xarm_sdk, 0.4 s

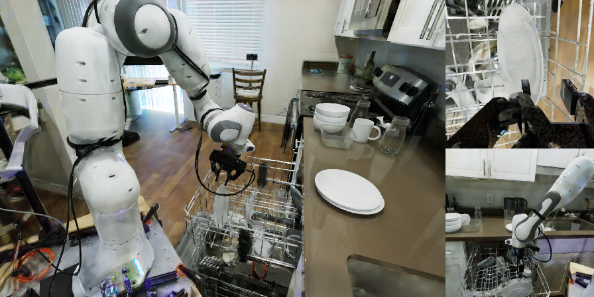R 417 96 -84, -16 19 -97, -57 78 24, 36. Camera -25 -506 484, 52 71 -48, 81 -59 2
arm.set_servo_cartesian([417.2, 96.2, -84.2, 166.0, -0.9, -143.5])
arm.set_gripper_position(362)

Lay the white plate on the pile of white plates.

arm.set_servo_cartesian([421.2, 94.6, -84.6, 165.9, -0.4, -143.6])
arm.set_gripper_position(365)
